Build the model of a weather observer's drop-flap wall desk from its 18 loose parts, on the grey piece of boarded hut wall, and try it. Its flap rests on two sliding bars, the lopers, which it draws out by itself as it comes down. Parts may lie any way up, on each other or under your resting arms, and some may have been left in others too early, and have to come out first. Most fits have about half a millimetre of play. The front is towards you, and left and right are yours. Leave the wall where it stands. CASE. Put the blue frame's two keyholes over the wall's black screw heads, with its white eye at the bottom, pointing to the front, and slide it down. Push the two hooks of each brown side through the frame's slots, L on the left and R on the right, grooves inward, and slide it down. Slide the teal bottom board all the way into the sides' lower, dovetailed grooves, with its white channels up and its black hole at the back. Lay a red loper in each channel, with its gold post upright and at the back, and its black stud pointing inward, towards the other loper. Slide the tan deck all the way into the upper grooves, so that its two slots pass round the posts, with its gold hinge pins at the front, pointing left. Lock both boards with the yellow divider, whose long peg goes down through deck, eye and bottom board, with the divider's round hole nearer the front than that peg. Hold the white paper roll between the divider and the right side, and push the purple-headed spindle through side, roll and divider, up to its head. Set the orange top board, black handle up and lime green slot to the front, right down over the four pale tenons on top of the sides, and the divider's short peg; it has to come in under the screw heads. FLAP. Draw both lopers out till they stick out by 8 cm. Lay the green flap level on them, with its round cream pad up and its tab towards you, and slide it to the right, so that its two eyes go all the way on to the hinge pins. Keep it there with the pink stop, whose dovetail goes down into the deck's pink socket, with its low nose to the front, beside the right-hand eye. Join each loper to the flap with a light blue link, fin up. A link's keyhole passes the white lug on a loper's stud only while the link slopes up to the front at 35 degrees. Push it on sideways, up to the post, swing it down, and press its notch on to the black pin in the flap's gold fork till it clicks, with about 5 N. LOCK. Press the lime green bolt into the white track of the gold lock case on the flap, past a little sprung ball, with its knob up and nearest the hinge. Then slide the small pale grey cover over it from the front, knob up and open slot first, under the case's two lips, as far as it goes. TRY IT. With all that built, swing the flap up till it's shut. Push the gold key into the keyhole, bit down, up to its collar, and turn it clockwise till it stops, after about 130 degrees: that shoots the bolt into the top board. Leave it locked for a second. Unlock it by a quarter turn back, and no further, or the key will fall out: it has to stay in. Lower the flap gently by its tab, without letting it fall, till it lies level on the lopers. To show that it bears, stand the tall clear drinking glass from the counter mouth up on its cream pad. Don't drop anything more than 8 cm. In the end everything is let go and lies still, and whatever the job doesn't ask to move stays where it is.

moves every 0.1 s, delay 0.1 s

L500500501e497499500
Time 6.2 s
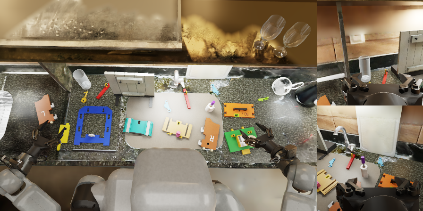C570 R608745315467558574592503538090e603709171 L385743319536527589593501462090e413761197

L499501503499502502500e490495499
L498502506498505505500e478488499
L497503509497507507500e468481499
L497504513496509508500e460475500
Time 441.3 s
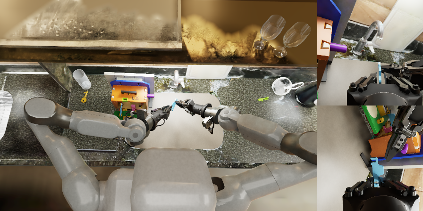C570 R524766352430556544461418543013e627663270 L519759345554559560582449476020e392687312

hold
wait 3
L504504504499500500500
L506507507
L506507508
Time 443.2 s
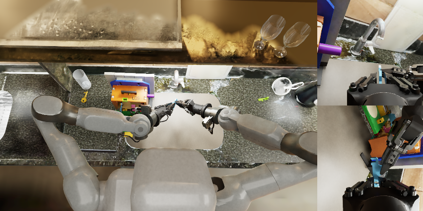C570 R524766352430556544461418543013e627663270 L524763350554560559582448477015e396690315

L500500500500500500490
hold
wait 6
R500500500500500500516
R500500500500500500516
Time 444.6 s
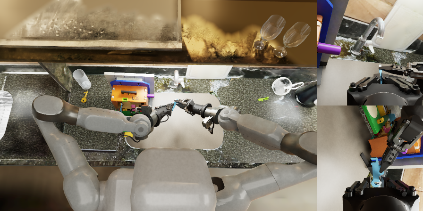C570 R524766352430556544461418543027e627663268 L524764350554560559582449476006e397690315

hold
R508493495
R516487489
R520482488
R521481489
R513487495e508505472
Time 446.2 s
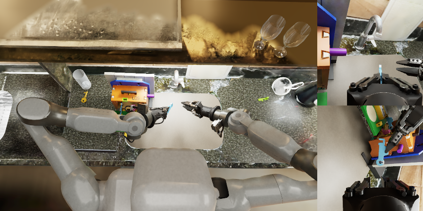C570 R533760347430556544461418543027e632664253 L515757341550570551586459470006e390680309

L484493488499503506496
L483496491500501506496
L470500489499498510496
L466499487499498511496
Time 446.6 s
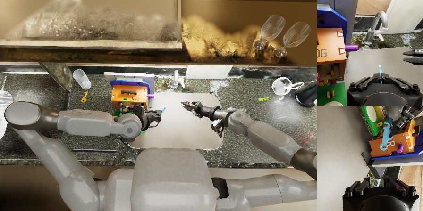C570 R533760347430556544461418543027e632664253 L506755336542576549590470469006e386675305

L481500492499499507496
L480503496499498507496
L469507497498496509496e494500494
L465508497498494510496e493501493
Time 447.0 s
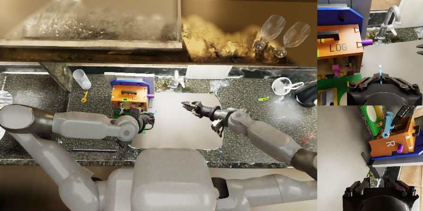C570 R533760347430556544461418543027e632664253 L495755333530582549594481473006e384671302

L468510502498493510496
L470512508498493509496
L469513511498492509496
L482508506498495505496
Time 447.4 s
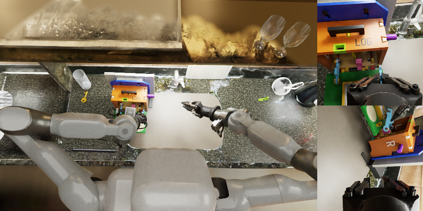C570 R533760347430556544461418543027e632664253 L481760335513586549598494483006e383671300

L490507510498496502496
L490509515498496502496
L490511516498495503496
L492510512498496503496
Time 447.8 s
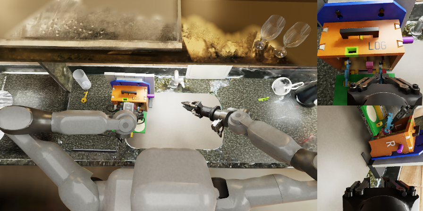C570 R533760347430556544461418543027e632664253 L476762340506588548599498490006e383672300

L493508509498497502496
L494507507
L496506505499498501496
L496505504
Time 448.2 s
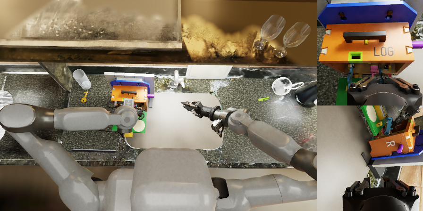C570 R533760347430556544461418543027e632664253 L473765344503588547600500494006e384672302

L498504502
L501503500
L503502499
L505502499
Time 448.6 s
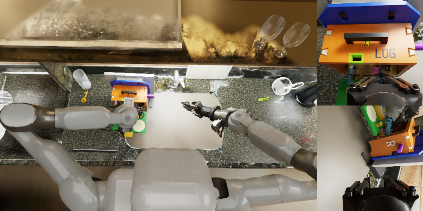C570 R533760347430556544461418543027e632664253 L473765345502588547600501495006e385672303

L505502499
L504501499
L502501499
hold
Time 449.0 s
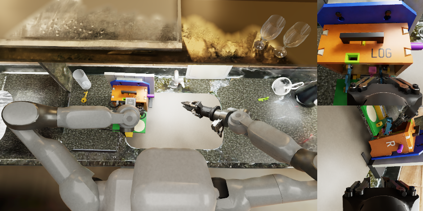C570 R533760347430556544461418543027e631663253 L475765345502589547600501495006e386672304

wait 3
R501502501500501499500e498496503
R504506506500501498500e493487513
R505512513501501496500e485477529
R505519519501501494500e475471545
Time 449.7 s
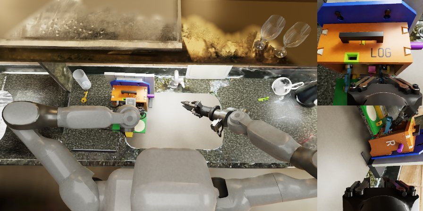C570 R533761349431557546461418543027e629661258 L475766345502589546600501495006e386672304

R495526518501498493500e466472559
R480532516501495493500e457479571
R462536510501492496500e449490578
R447539501501490498500e445504577
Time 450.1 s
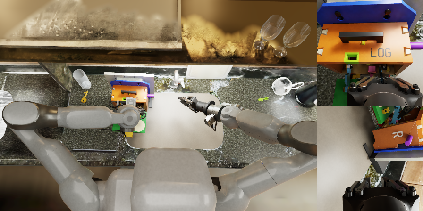C570 R528769357434559546455419538027e616652279 L475766345502589546600501495006e386672304

R438540492500489500500e444515571
R436536484499488503500e448522560
R446529482499490503500e458523545
R465520487500494502500e473517527
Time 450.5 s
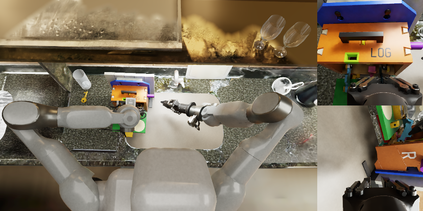C570 R505781355426556538453417531027e596656304 L475766345502589546600501495006e386672304

R485509494e488508512
R497504499
hold
hold
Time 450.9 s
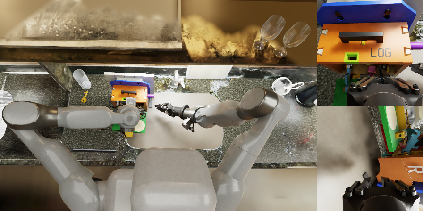C570 R498784352424555535453417529027e591660309 L475766345502589546600501495006e386672304

hold
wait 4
L501500500499500501496
L502500501499499502496
L503500502
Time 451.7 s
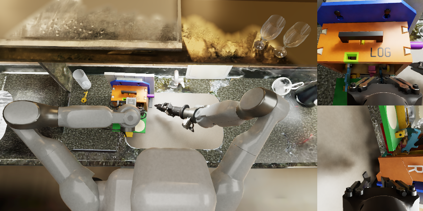C570 R498785352424555535453417529027e590660310 L475766345501589545600502495006e387672305

L503500500
hold
L501500500
L502500500
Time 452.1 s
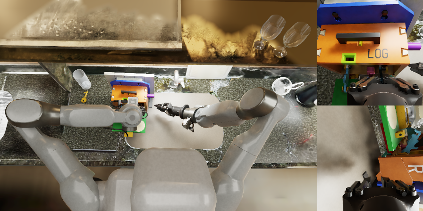C570 R498785352424555535453417529027e590660310 L476766345500589546600502496006e389671306

hold
L502500499
hold
L502500500
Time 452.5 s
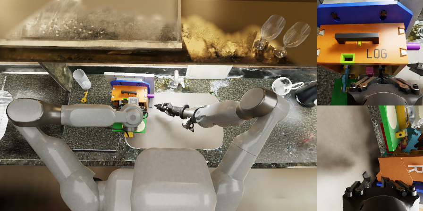C570 R498785352424555535453417529027e590660310 L476766345500589546600502496006e390671307

hold
L504500499
L505500499
L505501499
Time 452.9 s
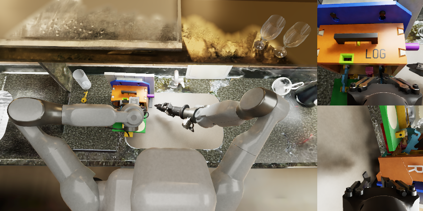C570 R498785352424555535453417529027e590660310 L477766345499589546600503496006e390671307

L504501499
L500500500
L500500500500500500496
hold
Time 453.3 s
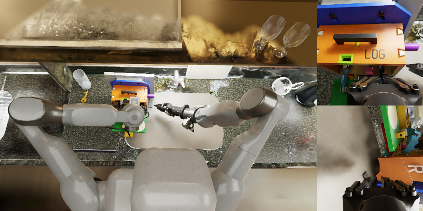C570 R498785352424555535453417529027e590660310 L477766345499589546600503496006e391671308

hold
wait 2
L499500500
L497500500
L495500500
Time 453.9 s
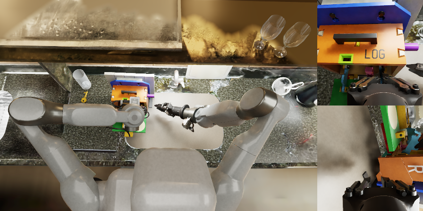C570 R498785352424555535453417529027e590660310 L477766345499589546600503496006e391671307

L494500500
L495500500
L495500499500501499496
L496500499
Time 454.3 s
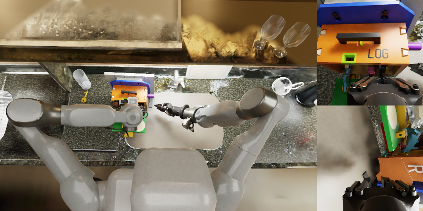C570 R498785352424555535453417529027e590660310 L476766345500589546600502496006e389671306

L497500500
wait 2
L500498501
L501497502
L502498501
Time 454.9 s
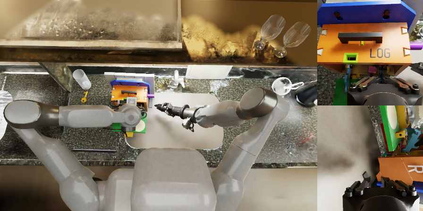C570 R498785352424555535453417529027e590660310 L475766345500589545600502495006e388672305

L502499501
hold
L501499501
L502499500
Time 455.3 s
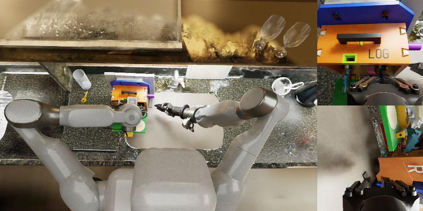C570 R498785352424555535453417529027e590660310 L476766345500589545600502495006e388671306

hold
L502500500
hold
L502500500
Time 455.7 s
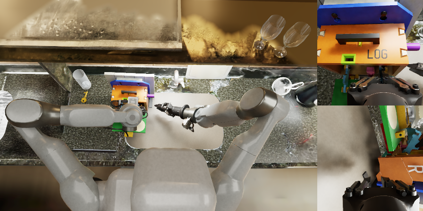C570 R498785352424555535453417529027e590660310 L476765345500589546600502495006e389671306

L502500500
L504500500
L505500500
L505500500
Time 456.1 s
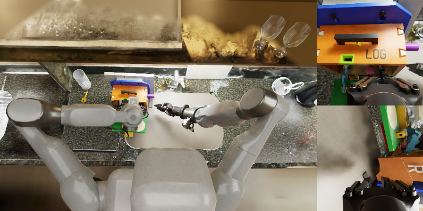C570 R498785352424555535453417529027e590660310 L477765345500589546600502495006e390671307

L504499500
L503499500
L502499500
L503500500
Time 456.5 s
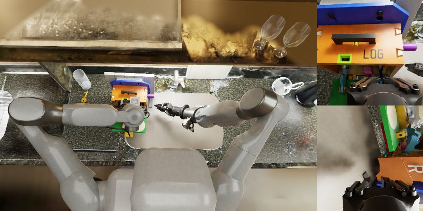C570 R498785352424555535453417529027e590660310 L478765345500589545600502495006e391671308

L503500500
L502499500
hold
hold
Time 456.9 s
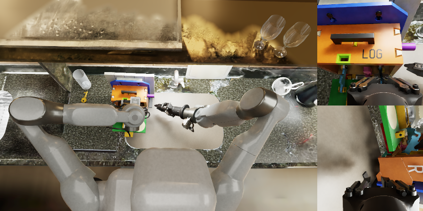C570 R498785352424555535453417529027e590660310 L478765345500589545600502495006e391671308

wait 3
L501500500
L502501500
hold
L501500500
L501500500
L502500500
hold
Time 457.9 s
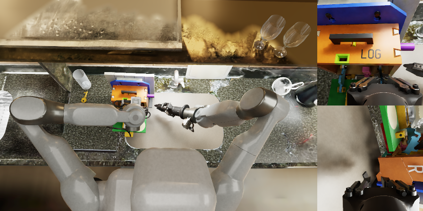C570 R498785352424555535453417529027e590660310 L479765345500589546600502495006e392671308

hold
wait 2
L499500500500501500507
L498500501
L498502499501500499500
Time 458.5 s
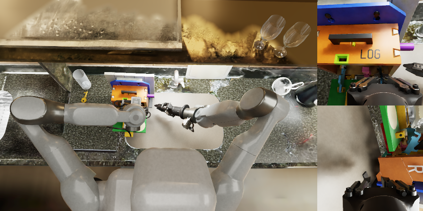C570 R498785352424555535453417529027e590660310 L479765345500589545600502495006e392671308

L497503498
L497504497500501499500
L497505496
L497505496
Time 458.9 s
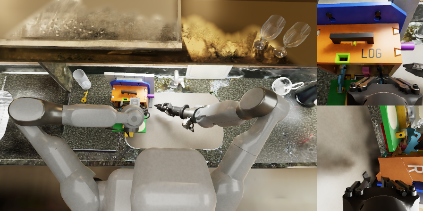C570 R498785352424555535453417529027e590660310 L479766345502588547600500495006e390672307

L497506495
L498505495
L498505495
L497505496
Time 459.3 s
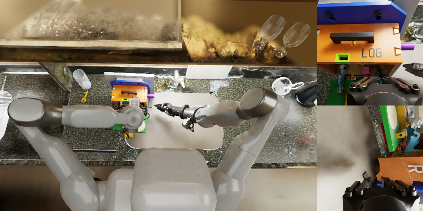C570 R498785352424555535453417529027e590660310 L479766345503588547600500494006e390672307

L497505496
L497505496
L498505495
L498505495
L497505496
L497504497499500500504
L497503497501500500500
L497504497
L497505496
L496506496
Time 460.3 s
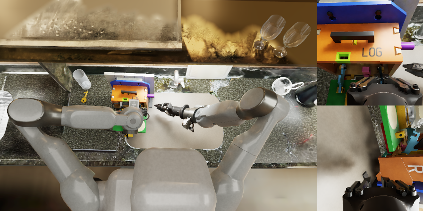C570 R498785352424555535453417529027e590660310 L479766345503587549600500494006e390672307

L496507495
L496507495
L497507495
L497507496
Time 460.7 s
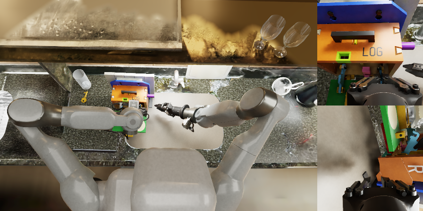C570 R498785352424555535453417529027e590660310 L479766345503587550600500494006e389672307

L497508496
L497508495
L497509495
L496510495
L496510495500500501500
L496510496502500501500
L500500500500500500500
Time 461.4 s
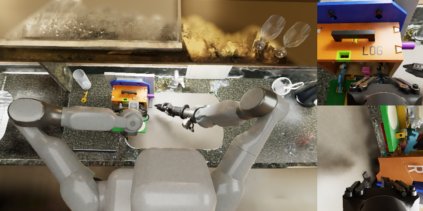C570 R498785352424555535453417529027e590660310 L479766345503586552600500494006e389673307

L500500500500500500500
hold
L498502500
L498502500
